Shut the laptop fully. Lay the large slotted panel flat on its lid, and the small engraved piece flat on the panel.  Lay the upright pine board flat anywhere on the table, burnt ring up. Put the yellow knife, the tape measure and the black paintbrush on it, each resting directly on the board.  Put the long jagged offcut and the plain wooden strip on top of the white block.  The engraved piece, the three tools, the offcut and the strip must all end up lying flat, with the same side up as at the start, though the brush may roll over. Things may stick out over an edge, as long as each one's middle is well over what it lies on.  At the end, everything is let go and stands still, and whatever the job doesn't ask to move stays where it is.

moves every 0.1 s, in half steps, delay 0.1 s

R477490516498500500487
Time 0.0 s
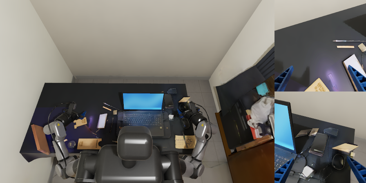C559 R592791391470555578593497537101e587777283 L383798389528559576593503463101e389777282

R453480532494498500487
R417462555492496497467e524470550
R400454570490496495473e530456571
R390452573491492493461
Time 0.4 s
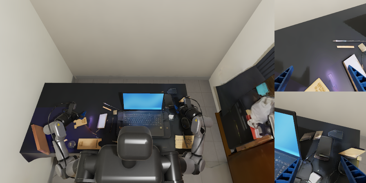C559 R581787398471560575593500537071e589773290 L383798389528559576593503463101e389777282

R390448575491494493473
R391452583488496495460e493436616
R390460589488496495472e482424619
R410482595487498491483
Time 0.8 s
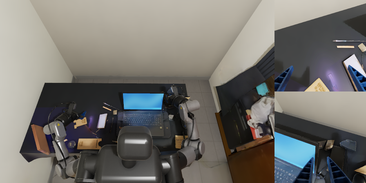C559 R559779414471567568592501539019e587763311 L383798389528559576593503463101e389777282

R415494601485500491500
R429524582483502493500
R443546562483502493500e436450567
R463562531484502495500e461472537
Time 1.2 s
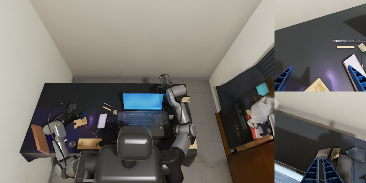C559 R544782432476577560593500538007e576752331 L383798389528559576593503463101e389777282

R479558510490500495500
R490536499494500498500
R496512500
hold
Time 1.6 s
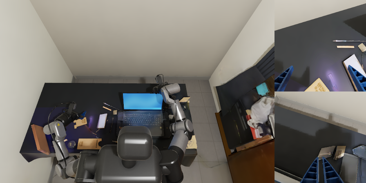C559 R540791434478581555593500538007e571750335 L383798389528559576593503463101e389777282

hold
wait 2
R500492478500496500500
R500486456498490500500
R505486440496488498500
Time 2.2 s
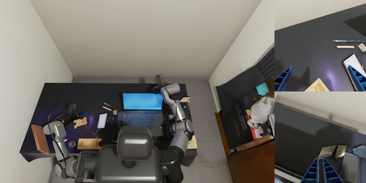C559 R539790431477581554592500540007e572750334 L383798389528559576593503463101e389777282

R505488434496488498500
R505496408494484498500e572492454
R507498388492482497500e585484441
R510512378493482493500
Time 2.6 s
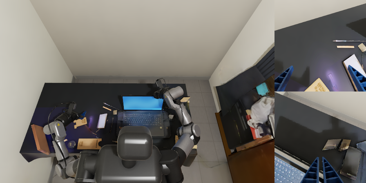C559 R539785416471582550587501549006e583750327 L383798389528559576593503463101e389777282

R506522376493482493500
R502538378491482493500
R500548382491482493500e560476431
R497560387489482493500e555468436
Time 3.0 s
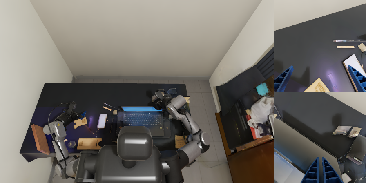C559 R537790390467584542579500562006e596750313 L383798389528559576593503463101e389777282

R501570390487482489500
R498580398487486489500
R496586405487488489500
R493596413485490487500e505504482
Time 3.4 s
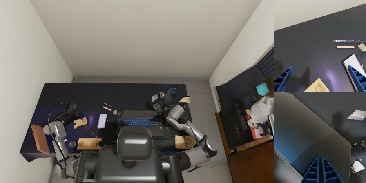C559 R537804371470590532572499570006e602748304 L383798389528559576593503463101e389777282

R490600421483492487500e499510492
R493602435485492487500
R488604447489492489500
R493598457489496493500
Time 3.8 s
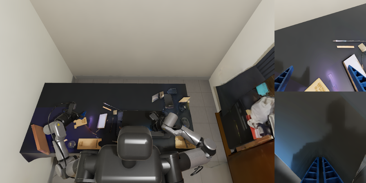C559 R536822360476594524568498573006e601752302 L383798389528559576593503463101e389777282

R495590465490498495500
R499560482494500496500
R499536486e496506504
R500520496e500498504
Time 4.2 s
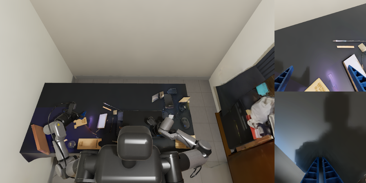C559 R534837355479596519567500574006e597759301 L383798389528559576593503463101e389777282

R504516498
R504508500
R500504498
R502504498
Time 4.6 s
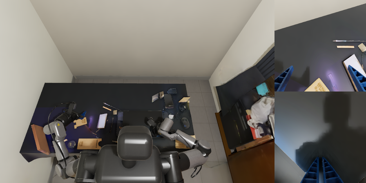C559 R535839355479596519567500574006e598757301 L383798389528559576593503463101e389777283

R502504498
R502504498
R502504498
R502504498
R502504498
R502504498
R502504498
R502504498
R502504498
R502504498
R506476498 L523518510492500503500
R510448501 L545536520486502505500
R544426524507504507500 L579554535477506508500
R577422538513508513500 L597570542469504510500e495484558
R611436543515512513500 L611574547469506512500e498478576
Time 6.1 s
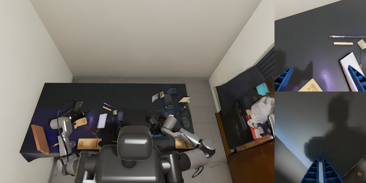C559 R539828357475594522568501573006e602750299 L394807394526570567593502463101e390777289

R619446544517512513500 L603578545469506514500
R623456542515514511500 L605576545469506512500
R615458538513512509500 L607572547469506512500
R590468529509510507500 L585554537475506508500e543472590
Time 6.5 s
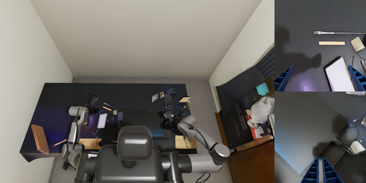C559 R560816367466588535572500569006e611731288 L414824403520585548592501460101e395774307

R570478522508510505500e504478478 L566536527483504507500e531470569
R537490509504506504500e501498486 L525518514492502505500
R516500499 L511504507
R500502496
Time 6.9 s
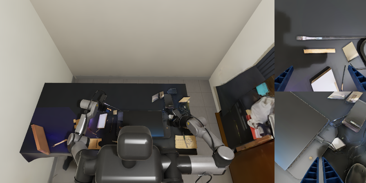C559 R572812371465585541576499566006e612725284 L425830407518591538591500458101e401770319

hold
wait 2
L505518510
L508538521
L516560525
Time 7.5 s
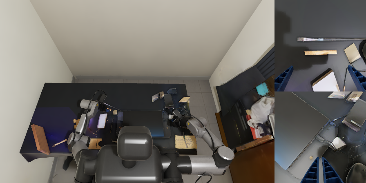C559 R572812370465584541576500565006e612725284 L425833409518591538591500458101e403770320

L515572531
L512564521
L509550511
L504528504
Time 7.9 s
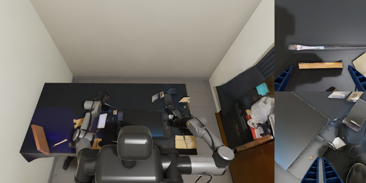C559 R572812370465584541576500565006e612725284 L427846414518591538591500458101e410770325

L504512498
L502502500
L500504500
L500506500
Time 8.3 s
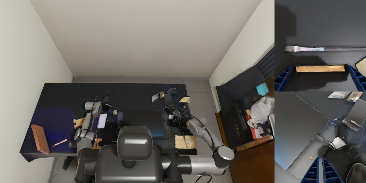C559 R572812370465584541576500565006e612725284 L428848414518591538591500458101e412770326

L502504500
L502504498
L502504498
L502504498
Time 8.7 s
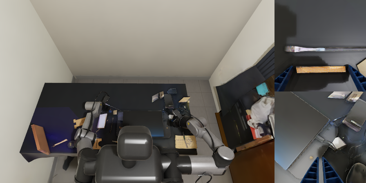C559 R572812370465585541576500565006e612725284 L428849415518591538591500458101e412770326

L502504498
L502504498
L502504498
L500504496
L500504496
